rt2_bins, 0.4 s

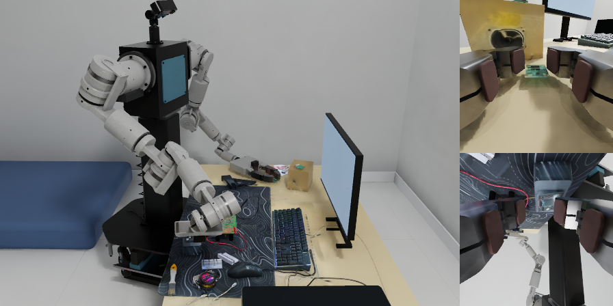R 332 -339 101, -35 74 -57, -91 -41 3, 52. L 432 446 26, 90 -44 -6, -44 -90 -3, 36. Camera 940 -1678 962, -32 88 -34, 94 34 0

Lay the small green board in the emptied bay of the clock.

0 128 128 128 128 128 128 125 124 123 141 129 132 124 166
